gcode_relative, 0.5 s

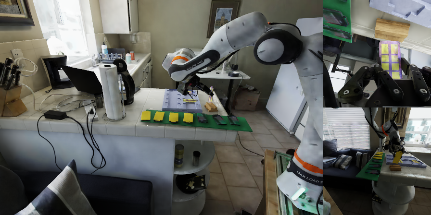R 489 -213 101, -66 -47 -59, 67 -72 -17, 48. Camera 225 698 460, 50 -74 -45, -83 -56 1

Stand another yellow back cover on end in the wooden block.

G91 G1 X-2.3 Y0.7 Z-5.3 A-0.1 B-0.1 C-0.1 S7.7
